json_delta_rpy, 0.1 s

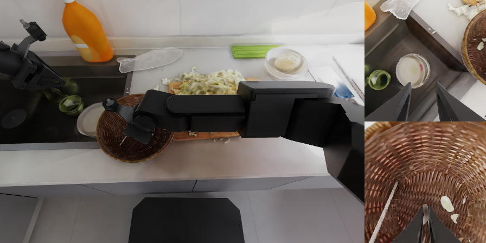R 438 163 43, 11 42 -90, 96 -28 -2, 8. L 541 372 157, 35 -35 -87, -71 -71 0, 35. Base. Camera 219 25 489, 50 0 -87, 1 -100 0

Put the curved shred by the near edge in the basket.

{"right": {"position": {"x": 0.5, "y": 1.6, "z": -2.2}, "rotation": {"roll": -0.3, "pitch": 0.0, "yaw": 0.1}, "grip": 0.03}, "left": {"grip": 0.37}}
